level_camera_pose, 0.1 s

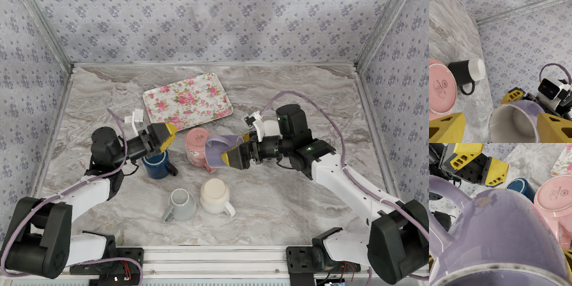R 41 746 403, -92 38 12, 34 61 72, 84. L -117 750 459, 87 6 48, 18 -96 -20, 53. Camera 958, 0 87 50, 100 0 0
R510687351408538512534561572084 L471687365587506548518404480053

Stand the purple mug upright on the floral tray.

R506673354403513519523564573043 L474683358593501536508402481052
